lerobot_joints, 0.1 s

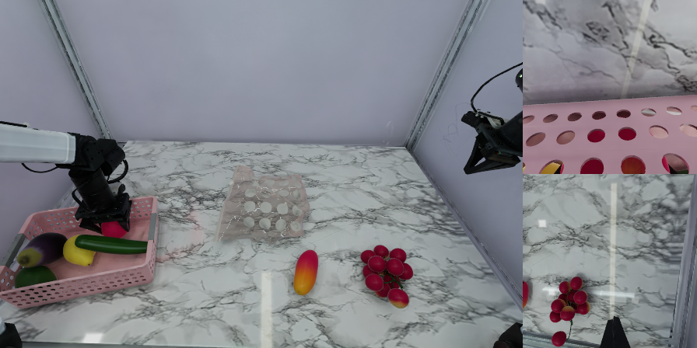R joints -14 97 101 -84 -14 -12, 334 -443 238, 23 20 -95, 0 -98 -20, 0. L joints -6 108 69 -53 0 -16, 323 367 34, -2 0 -100, 18 -98 0, 56. Camera -89 2 574, 76 -1 -65, 0 -100 2
{"right_j1.pos": -13.8, "right_j2.pos": 97.1, "right_j3.pos": 101.0, "right_j4.pos": -83.8, "right_j5.pos": -14.4, "right_j6.pos": -11.6, "right_grip.pos": 0, "left_j1.pos": -5.6, "left_j2.pos": 107.6, "left_j3.pos": 69.3, "left_j4.pos": -53.1, "left_j5.pos": 0.5, "left_j6.pos": -16.3, "left_grip.pos": 60}

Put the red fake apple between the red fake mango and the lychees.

{"right_j1.pos": -13.8, "right_j2.pos": 97.1, "right_j3.pos": 101.0, "right_j4.pos": -83.8, "right_j5.pos": -14.4, "right_j6.pos": -11.6, "right_grip.pos": 0, "left_j1.pos": -5.6, "left_j2.pos": 105.1, "left_j3.pos": 73.9, "left_j4.pos": -59.7, "left_j5.pos": 0.4, "left_j6.pos": -16.2, "left_grip.pos": 53}
